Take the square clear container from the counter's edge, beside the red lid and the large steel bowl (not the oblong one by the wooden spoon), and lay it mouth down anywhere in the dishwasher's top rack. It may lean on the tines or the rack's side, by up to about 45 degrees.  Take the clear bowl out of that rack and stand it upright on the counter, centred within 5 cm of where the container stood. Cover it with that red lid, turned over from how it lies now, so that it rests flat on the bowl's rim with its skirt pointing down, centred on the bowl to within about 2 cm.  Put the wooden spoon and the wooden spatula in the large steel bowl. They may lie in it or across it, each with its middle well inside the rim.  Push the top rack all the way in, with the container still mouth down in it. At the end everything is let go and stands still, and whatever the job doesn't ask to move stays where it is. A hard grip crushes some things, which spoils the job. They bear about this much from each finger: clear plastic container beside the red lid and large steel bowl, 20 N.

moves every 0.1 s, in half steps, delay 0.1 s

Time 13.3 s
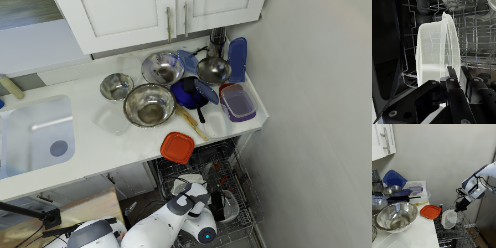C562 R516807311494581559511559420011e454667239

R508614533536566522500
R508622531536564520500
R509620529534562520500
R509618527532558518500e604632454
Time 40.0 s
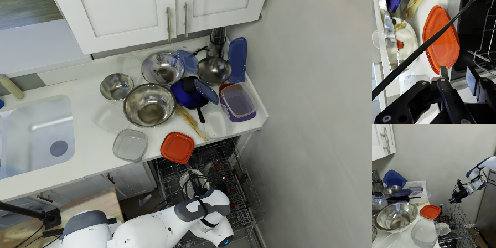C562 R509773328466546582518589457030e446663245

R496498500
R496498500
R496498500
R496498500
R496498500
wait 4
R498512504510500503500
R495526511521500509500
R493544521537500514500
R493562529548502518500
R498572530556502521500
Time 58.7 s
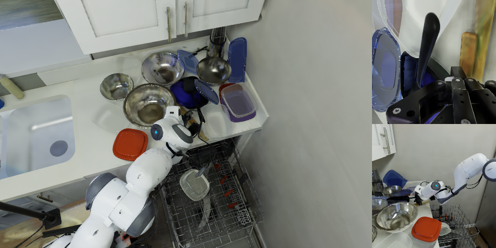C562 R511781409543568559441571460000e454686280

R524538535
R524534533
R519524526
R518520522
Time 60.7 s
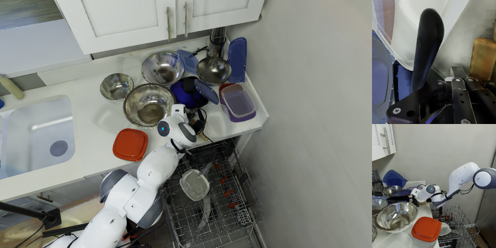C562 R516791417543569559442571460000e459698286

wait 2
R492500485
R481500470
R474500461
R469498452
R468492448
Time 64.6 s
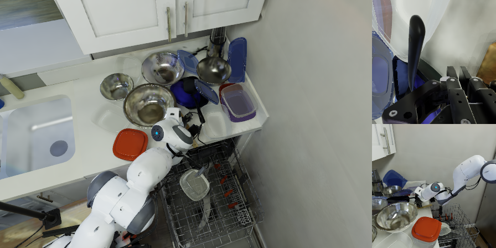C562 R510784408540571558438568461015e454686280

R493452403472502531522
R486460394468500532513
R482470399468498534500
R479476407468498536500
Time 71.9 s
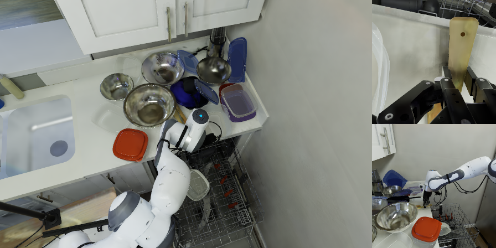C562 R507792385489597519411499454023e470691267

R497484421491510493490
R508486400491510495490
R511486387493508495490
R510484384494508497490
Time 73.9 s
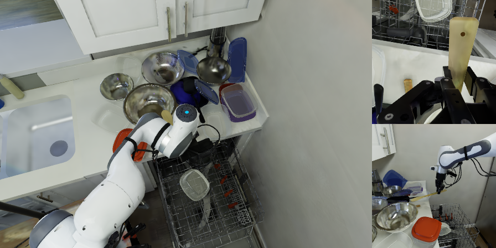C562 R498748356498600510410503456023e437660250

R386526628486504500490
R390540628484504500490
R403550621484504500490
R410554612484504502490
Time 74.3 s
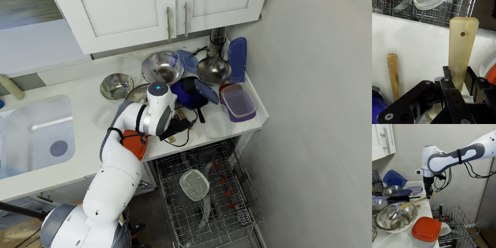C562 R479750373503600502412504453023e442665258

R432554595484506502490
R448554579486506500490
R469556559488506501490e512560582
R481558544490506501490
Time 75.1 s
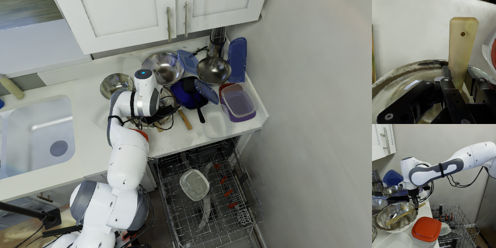C562 R466765390504600492413500451023e448679277

R499506510496506498490
R497502506496506498490
R497502506496506498522
R498502504498506500522
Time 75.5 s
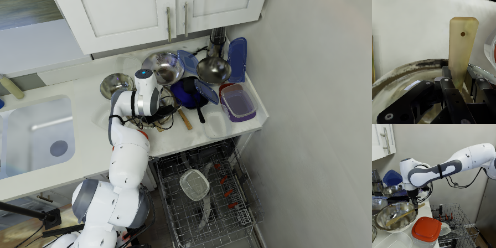C562 R466766391504600492412500452023e449680279

R498504504498506500522
R498504504498506500516
R496504504498504500507
R498502502
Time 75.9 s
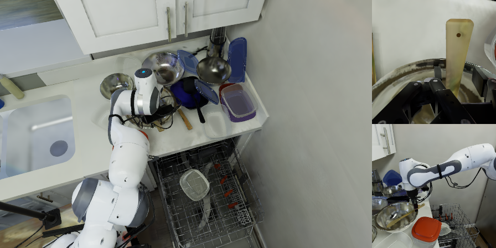C562 R466767391505599491411500454045e448681280

hold
hold
hold
hold
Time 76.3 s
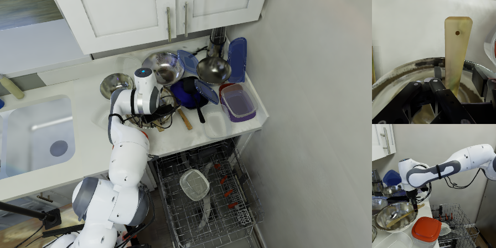C562 R465767392505599490411500454045e448681280

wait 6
R498474498
R498450498
R514430504504498502500
R529420507506498503500
R575436517513496508500
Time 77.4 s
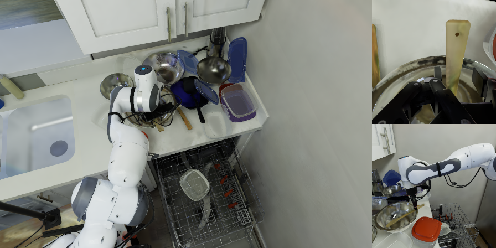C562 R467762392505599491411500455045e448681280

R612458523519494512500
R645480531524494519500
R664496542530494522500
R656538557535492524500
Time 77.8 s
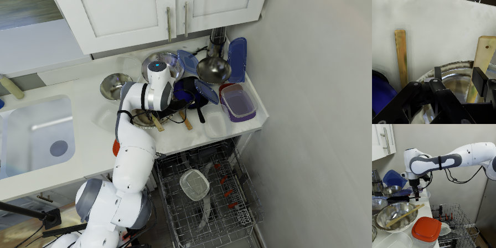C562 R483754394503600498411502455045e452683279

R639574567537492525500
R591604565534492522500
R551618560530494520500
R520598551522494515500e529552513
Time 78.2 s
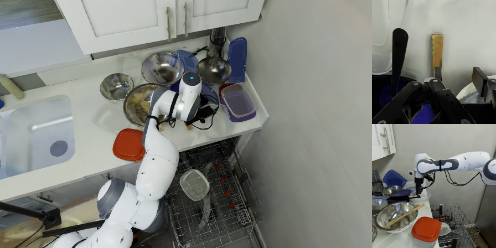C562 R503761398495599510411500454045e461692279

R503570541519494510500e515532510
R499532528513494506500
R497504522510496501500
R498492516508496499500
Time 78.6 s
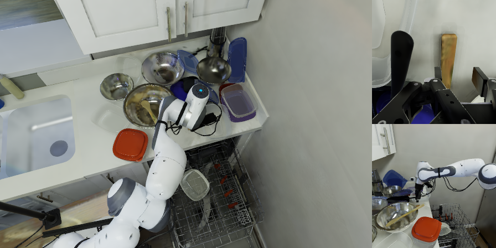C562 R506776402488598518412498453045e466700281

R498490514508496499500
R499490512506496499500
R499492510506496499500
R501494506
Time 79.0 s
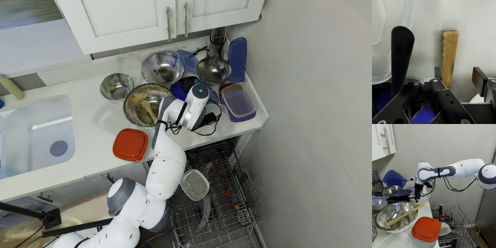C562 R506776404488597519412498452045e466700281

R502496502
hold
R498498496
R498500496
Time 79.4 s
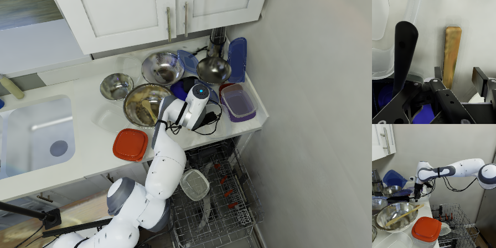C562 R506775405488597521413500451045e465700281

R496502496
R496502496
R498502498
hold
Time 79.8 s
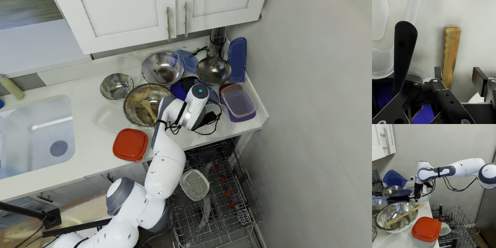C562 R506775405488597521413500451045e465699281

hold
hold
R495520509507502505495
R490540519517504510495
R485554522519504512500
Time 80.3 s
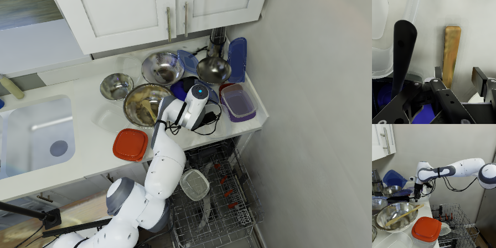C562 R506776405488597523413500451042e465699281

R483562522519504512500
R483556522515502512500
R483548526513500510500
R485530522509498507500
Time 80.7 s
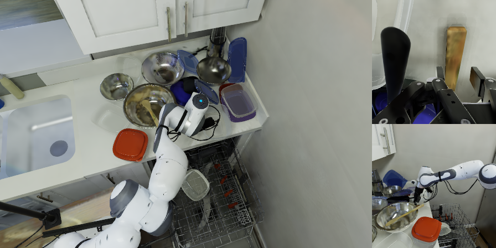C562 R504785407485594529411501454039e468701279

R487524525507498507500
R489520523505498505500
R489520523505498505500
R491518523505498505500
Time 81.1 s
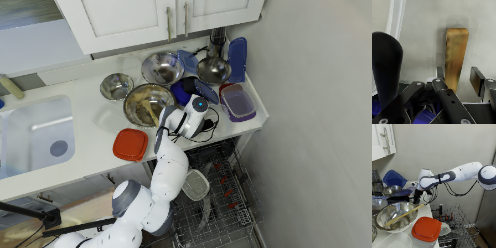C562 R503788408484594531411500454039e469702279

R489520523506498503500
R491520523
R491522523
R491524523
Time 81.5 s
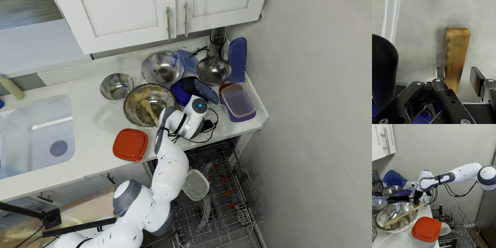C562 R503790409484593532411500454039e469704280

R493520523
R495516522
R500512518
R502508518
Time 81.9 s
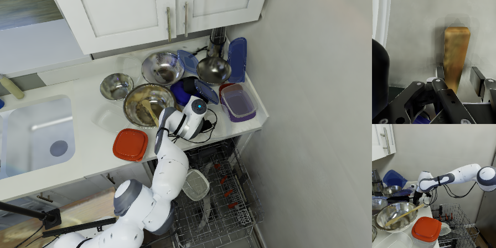C562 R501792410483593532411500454039e469705280

R502508516
R502506516
R502504514
R503502512
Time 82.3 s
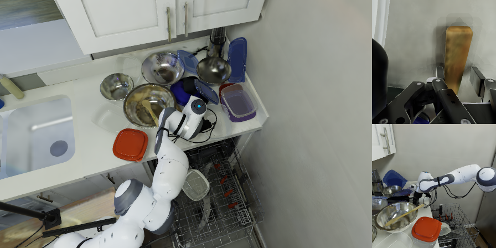C562 R501793411483593533412500453039e469706281

R503498508
R502498502
hold
R498498496
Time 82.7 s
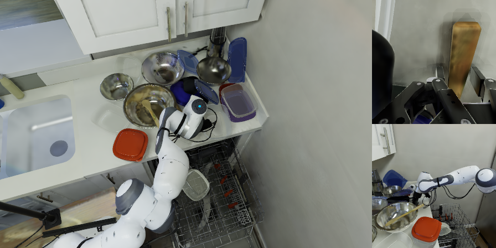C562 R502794412483593534411501454039e469708281

R498498496
R498498496
R499500494
R499500494
R499500494
R498498496
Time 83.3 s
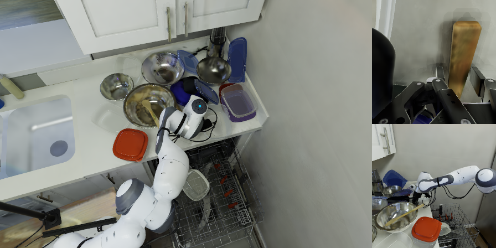C562 R502793412483593534411501453039e470708281

R498498496
hold
hold
R500498498498500500460
R500498498498500500460
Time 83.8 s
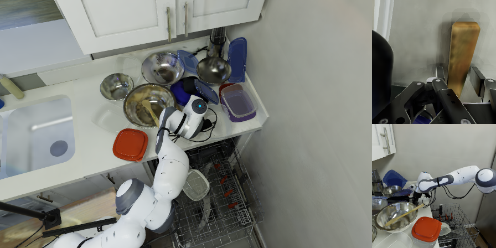C562 R502794412483593533412500453039e470708281

R500498498500500500462
R500498500500500500471
R500498500500500500476
R500498500500500500476
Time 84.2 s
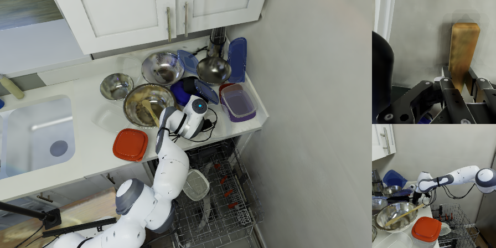C562 R502793412483593533412500453023e469708282

R500498500500500500476
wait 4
R500490498494500497490
R500482496489500495490
R504480480489500495490
R512482465491502493490
R521490440493504493490
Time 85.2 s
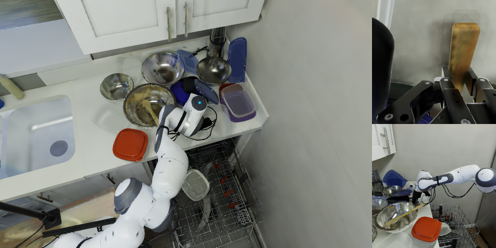C562 R501791411482594530412499452023e469707282

R526496414495504495490
R525502394494504497490
R521500388
R515498389498502498490
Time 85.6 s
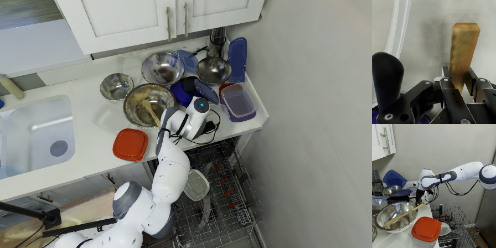C562 R506789402485595526412499453023e470701276

R507496392
R502496394
R500494393500500498490
R503494388e479424423
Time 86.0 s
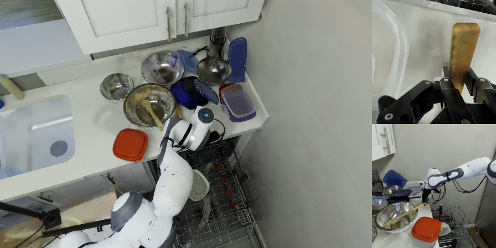C562 R510788389485596525412499453023e472694267

R506492382
R509490374
R511488368
R512488364502502496490
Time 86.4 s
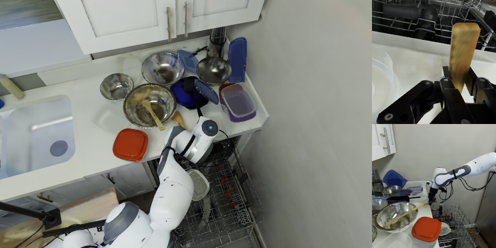C562 R513787374485596524412498453023e470686257

R512488364
R509470376
R507450390
R501406424
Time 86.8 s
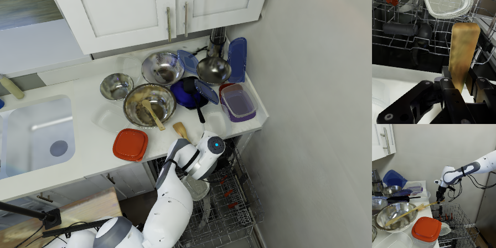C562 R518784353485596524412498453023e466677245

R494370447e404424479
R485344470496500496490e394426498
R480330482495500495490
R459356527493500493490
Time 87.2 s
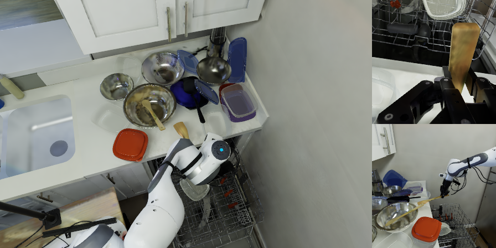C562 R519766346485596525412499453023e456669240

R438386567495500495490
R415436603495500495490
R404470628494502499490
R405496638492502497490
